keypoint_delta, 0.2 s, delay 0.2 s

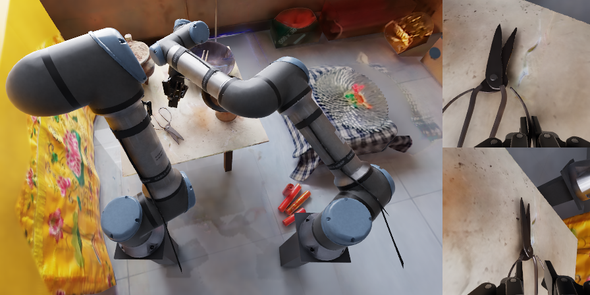R -205 835 686, -18 62 -76, -51 -72 -47, 26. L -305 892 622, 48 82 -31, -63 8 -77, 8. Camera 918, -1 87 50, 100 1 0

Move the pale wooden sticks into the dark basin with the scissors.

R504497502497497498502503502 L500509506507493497496496485
